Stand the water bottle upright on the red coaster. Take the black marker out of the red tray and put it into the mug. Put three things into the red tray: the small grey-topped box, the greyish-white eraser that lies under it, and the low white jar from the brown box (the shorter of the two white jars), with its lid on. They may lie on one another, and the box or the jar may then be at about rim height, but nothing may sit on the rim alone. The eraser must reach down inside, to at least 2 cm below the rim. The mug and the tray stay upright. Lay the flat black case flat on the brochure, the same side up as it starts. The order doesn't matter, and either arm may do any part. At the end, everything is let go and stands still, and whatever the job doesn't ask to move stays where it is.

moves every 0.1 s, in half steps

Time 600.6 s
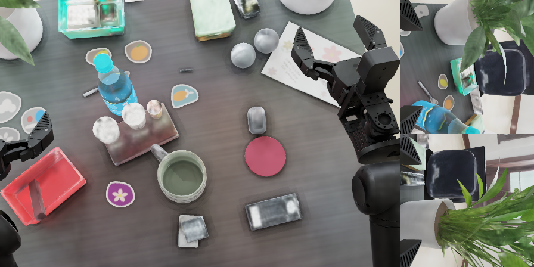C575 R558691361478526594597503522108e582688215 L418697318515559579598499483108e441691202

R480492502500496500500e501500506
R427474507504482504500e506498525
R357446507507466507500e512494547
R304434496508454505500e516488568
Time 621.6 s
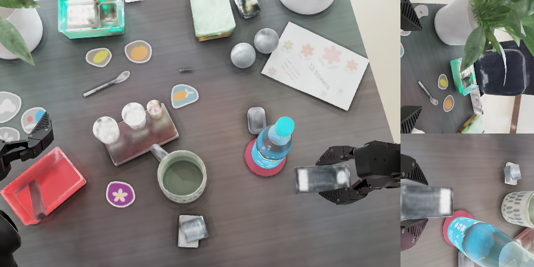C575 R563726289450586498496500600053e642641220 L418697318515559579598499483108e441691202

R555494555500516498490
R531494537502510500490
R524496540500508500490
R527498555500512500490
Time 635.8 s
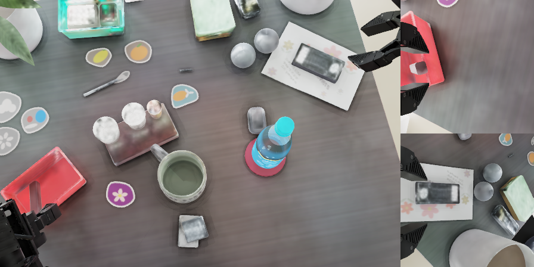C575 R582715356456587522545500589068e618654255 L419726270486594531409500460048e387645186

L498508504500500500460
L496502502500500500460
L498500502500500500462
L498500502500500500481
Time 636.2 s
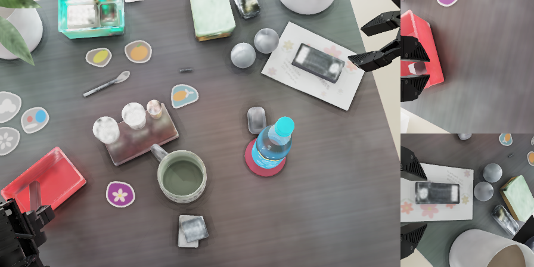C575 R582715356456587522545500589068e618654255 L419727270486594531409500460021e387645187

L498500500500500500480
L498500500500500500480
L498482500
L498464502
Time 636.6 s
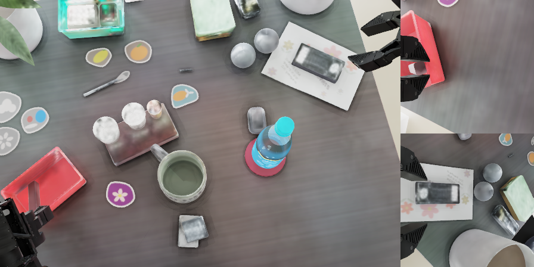C575 R582715356456587522545500589068e618654255 L418726270487594531409500459021e387645187

L500436504
L500420502
L499430506
L498448504
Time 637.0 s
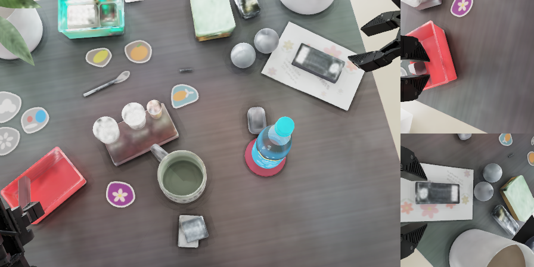C575 R582715356456587522545500589068e618654255 L418712270487594531409500459021e386643186

L500472502
L500490502
hold
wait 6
Le510526499
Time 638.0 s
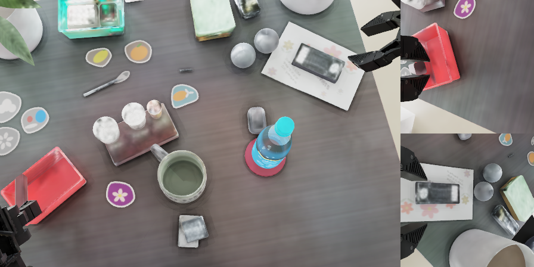C575 R582715356456587522545500589068e618654255 L418709270486594531408500460021e386643186

Le522554496
Le524554500
hold
hold
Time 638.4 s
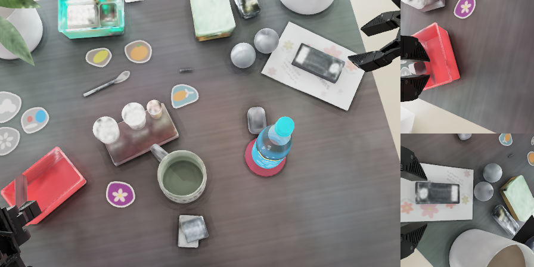C575 R582715356456587522545500589068e618654255 L418709270486594531409500459021e389649185

hold
hold
hold
hold
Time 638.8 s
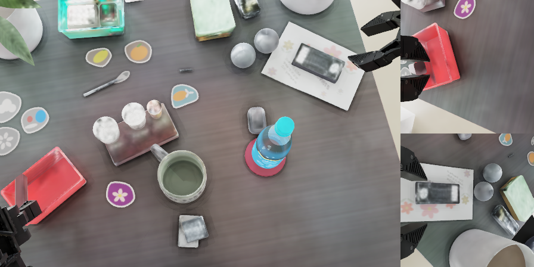C575 R582715356456587522545500589068e618654255 L418709270486594531409500460021e390651185

hold
hold
hold
hold
L518492504496496498490
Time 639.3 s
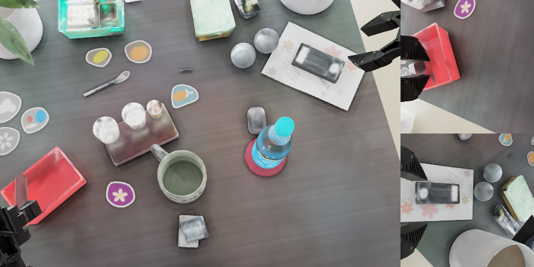C575 R582715356456587522545500589068e618654255 L419709270487594530409500459021e389650186

L533486507494492495490
L551476515495488493490
L563472514493486491490e464428569
L555474513493488493490e461408571
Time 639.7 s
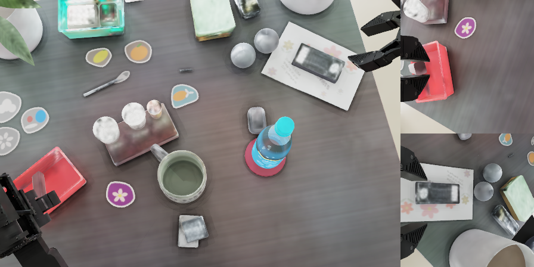C575 R582715356456587522545500589068e618654255 L429704273490597524414503449021e385644197

L551476511492488497490
L561476514493486493490
L569472516493486491490
L555480515495492491490e520542546
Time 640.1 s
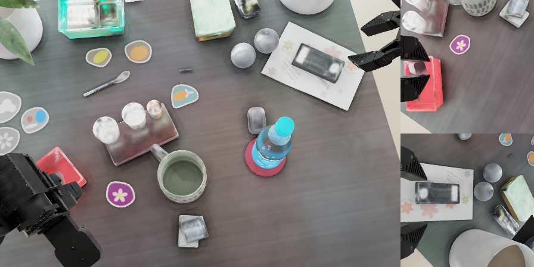C575 R582715356456587522545500589068e618654255 L441700275492598516420503440021e387647209

L551482519497490492490e520524550
L554480519493484493490
L573480517491484489490
L547484514496490496490
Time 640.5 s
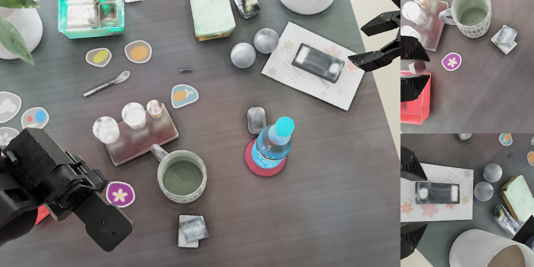C575 R582715356456587522545500589068e618654255 L452697277496599510427504432021e390649220

L545488514496490496490
L561486514493486491490
L569484516491486491490
L545488512494490495490e515476554
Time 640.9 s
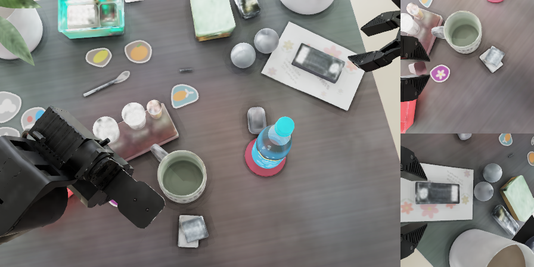C575 R582715356456587522545500589068e618654255 L465694280501600504434504425021e395647234

L545490514494490495490
L559490517493484493490
L571492516491484491490
L545494512494490495490
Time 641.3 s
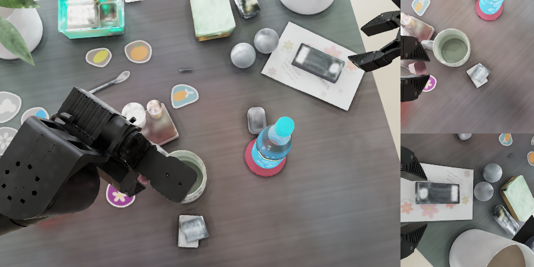C575 R582715356456587522545500589068e618654255 L476692283506600499442503419021e401645244

L545498512494488495490
L561502516493484491490e536492545
L567504514491484491490e540490546
L555516517493486493490
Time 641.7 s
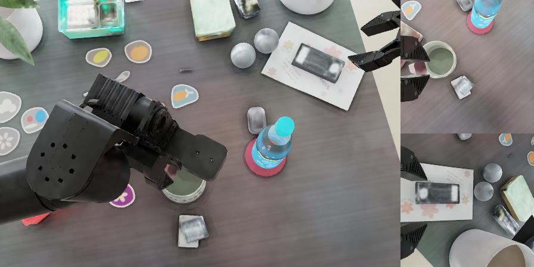C575 R582715356456587522545500589068e618654255 L487692285511599495450501413021e408644252

L553532515495488493490
L532552507496492496490
L514564501498496498490e504504500
L502566498e496496498
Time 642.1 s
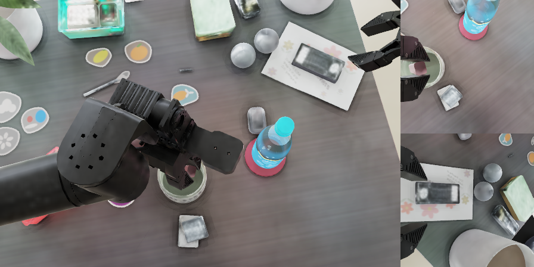C575 R582715356456587522545500589068e618654255 L495703287516598493455501411021e412648254

L494554501
L496546500
L496538500
L496530500
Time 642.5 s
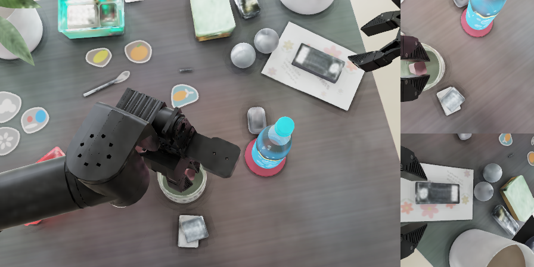C575 R582715356456587522545500589068e618654255 L495712287515599493456500410021e412649253

L498526500e500496502
L498522500e500492504
L494514503
L496510502
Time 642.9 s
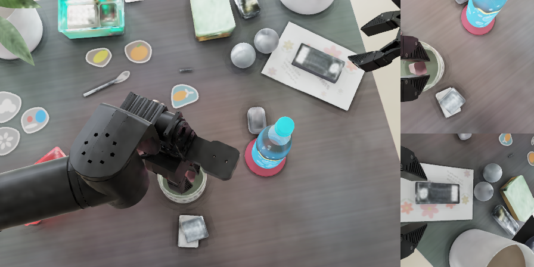C575 R582715356456587522545500589068e618654255 L495715287515599493456500410021e412649253

L498510502
L498512502
L498514502
L500514500
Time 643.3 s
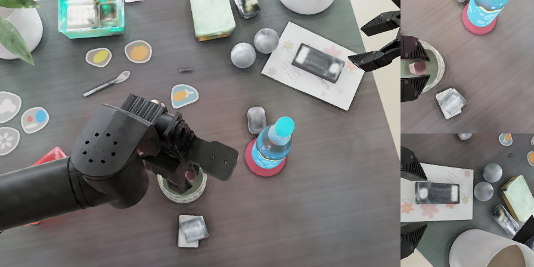C575 R582715356456587522545500589068e618654255 L494717287515599493456500410021e412650253

L500508500500500500516
L500502500500500500516
L500500502500500500514
L500500500500500500506
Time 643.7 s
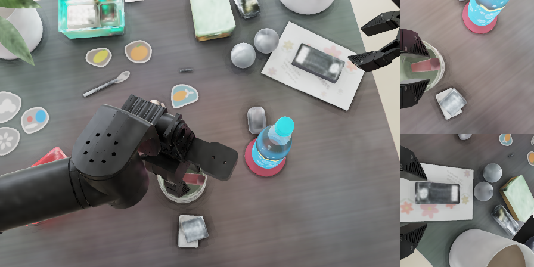C575 R582715356456587522545500589068e618654255 L494718287515599492456500410035e412650252

hold
hold
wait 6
L498486502
L496472502
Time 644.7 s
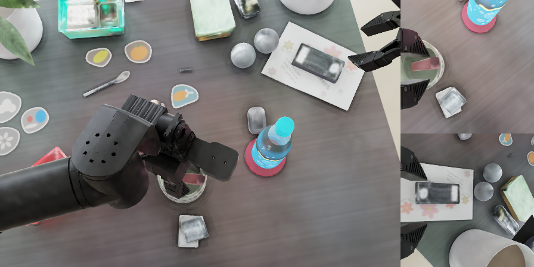C575 R582715356456587522545500589068e618654255 L494717287515599492455499410036e412649253

L496460500500508500500
L497456494500514500500
L500466482500522498513
L501476472500530498513
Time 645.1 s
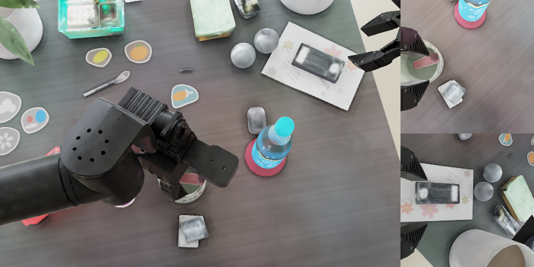C575 R582715356456587522545500589068e618654255 L494709283514598489444499417042e411646253

L501490462500536498518
L504500456500538498512e492480503
L502506452498538500517e495482506
L502506458498538500512
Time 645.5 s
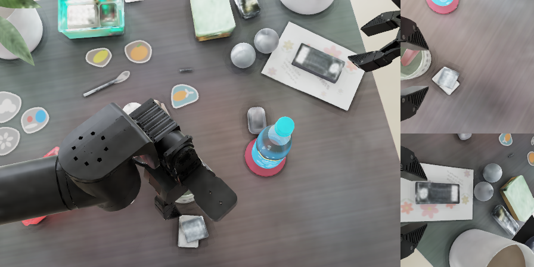C575 R582715356456587522545500589068e618654255 L495709274512598485423500436061e409643254

L500504474498522500508
L502510482500520500509
L504516480500528500507
L502516482498522500505
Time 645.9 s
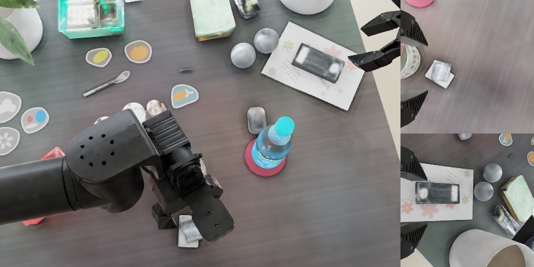C575 R582715356456587522545500589068e618654255 L496711269510598483413500451071e410643255

L499516492498518500500e505486511
L498516496498516500500e507484513
L498516498500514500500
L500514498500512500500
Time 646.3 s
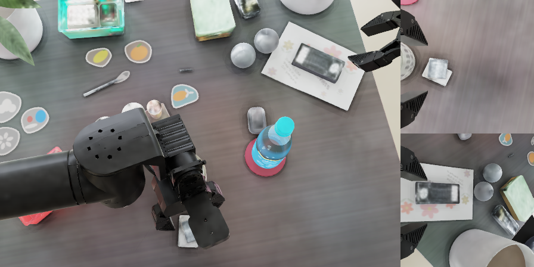C575 R582715356456587522545500589068e618654255 L496714268508598481408500462072e411642256

L500510498500508500500
L500510500500508500500
L500512500500510500500
L502514500500508500500
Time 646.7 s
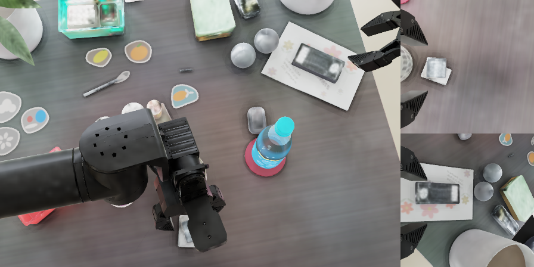C575 R582715356456587522545500589068e618654255 L496716267506598480405500468072e412642257

L500510502
L500504500e502490504
Le500490504
hold
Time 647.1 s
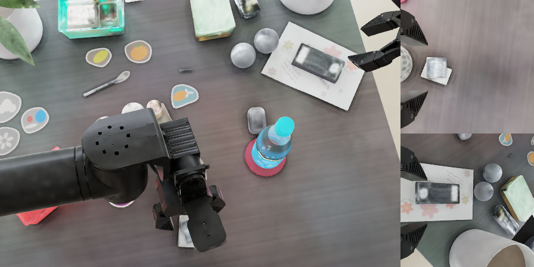C575 R582715356456587522545500589068e618654255 L496717267506598480405500469072e413641257

hold
hold
L502514498
L502526496
L501546490
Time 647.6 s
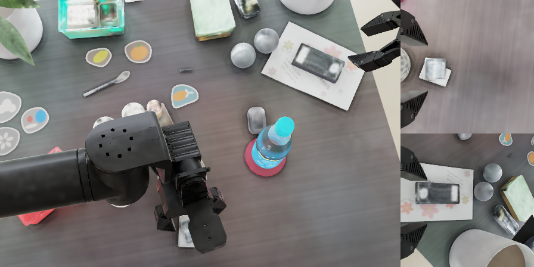C575 R582715356456587522545500589068e618654255 L496720267507598481405500469072e413643257

L501560488
L499564484
L499562486
L501552488
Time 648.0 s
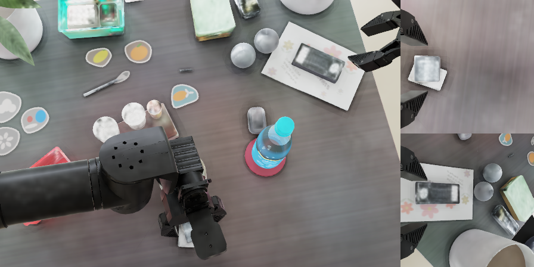C575 R582715356456587522545500589068e618654255 L497732265507598481405500469072e415647256

L499540490e505526488
L499526494e503520490
L500516496
L502508502500498500460
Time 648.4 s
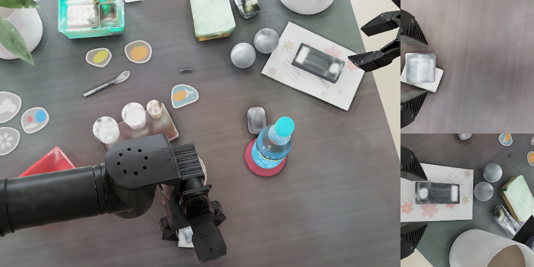C575 R582715356456587522545500589068e618654255 L497737263506598480405500469068e416651255

L500504500500498500460
L498502502500500500460
L498500502500500500460
L498502502500500500461
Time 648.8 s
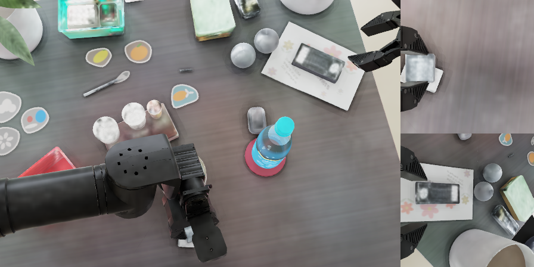C575 R582715356456587522545500589068e618654255 L497737263506598480405500469040e416651255

L498502502500500500461
L498502502500498500461
L498492502
L498480502
L500462500
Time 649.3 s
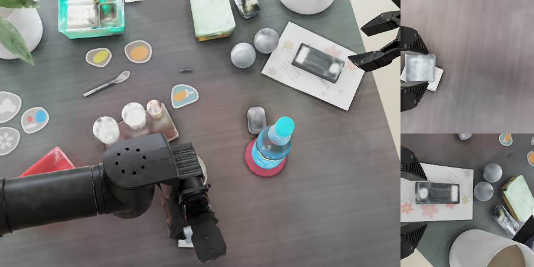C575 R582715356456587522545500589068e618654255 L497736263506598480405500468040e416650255

L502452502
L502458502
L500468502
L500482502
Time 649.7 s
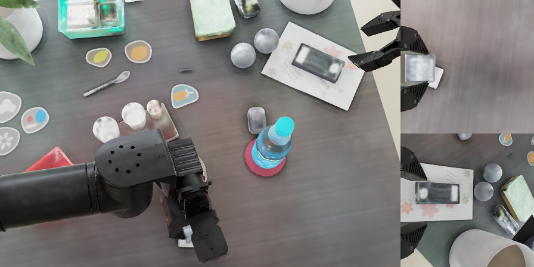C575 R582715356456587522545500589068e618654255 L497728263507598480405500468040e414648255

L500492502
L500496500
hold
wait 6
L483496492
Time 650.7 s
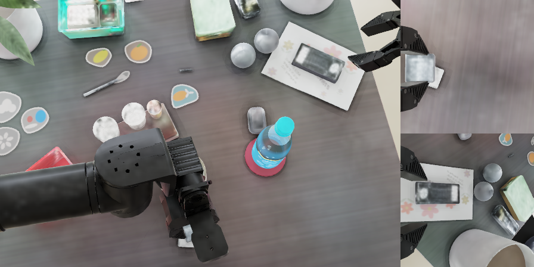C575 R582715356456587522545500589068e618654255 L496727263507598480405500468040e413647255

L467492483500496500490
L452488474500494500490
L445486467500494500490
L452488472500494500490
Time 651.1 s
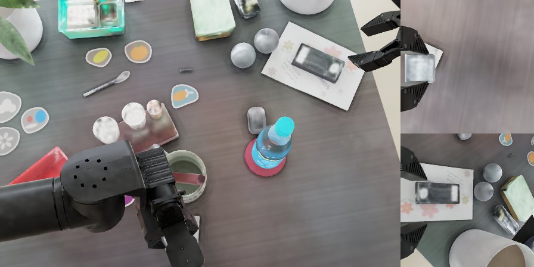C575 R582715356456587522545500589068e618654255 L486725258507598480407499464040e403644247

L453488470500494498490
L447486467500492498490
L441486464500492500490e450486433
L464492477e470496455
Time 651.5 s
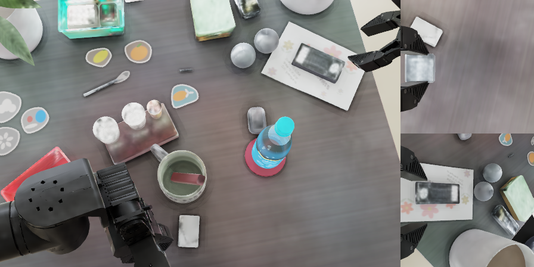C575 R582715356456587522545500589068e618654255 L476722253508598481409500459040e394641237

L459492482498496500490
L443488485500494500490
L433488488500490500490
L436488496500492498490
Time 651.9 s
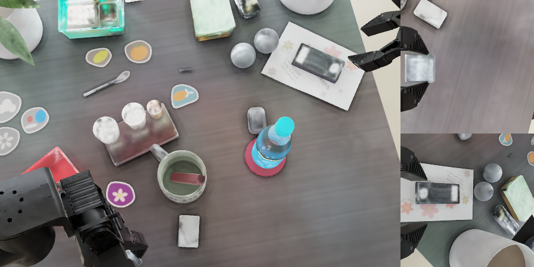C575 R582715356456587522545500589068e618654255 L463720249510598481411500454040e387635225

L433492508502492500490
L428494514502490500490
L457496510500494500490
L455496514500494502490
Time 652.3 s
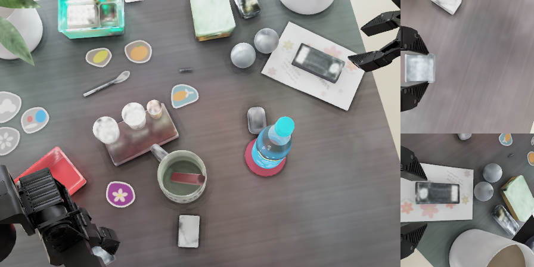C575 R582715356456587522545500589068e618654255 L452718250511598481413500450040e383630216

L442494519500492500490
L427496526500488500490
L454498518500494500490
L457500526502494500490
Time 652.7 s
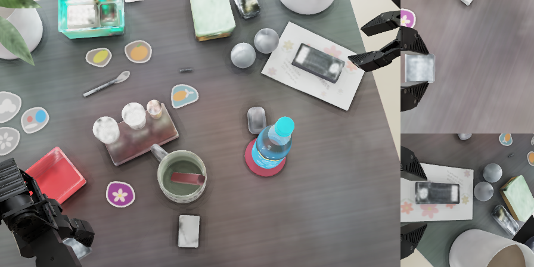C575 R582715356456587522545500589068e618654255 L441717254512598482416500446040e382627212

L449500535502492500490
L438500543500490502490
L445502549500490500490
L451504558502490500490
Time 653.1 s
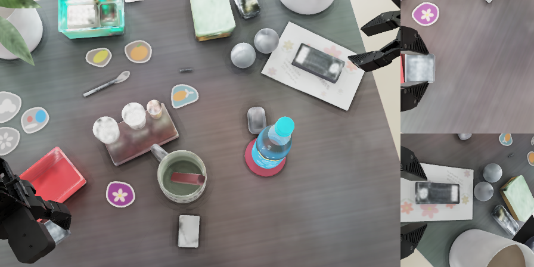C575 R582715356456587522545500589068e618654255 L431717261512598482419500442040e382626212

L454506562502490500490
L472504540
L472508540500494500490
L467512551500494500490
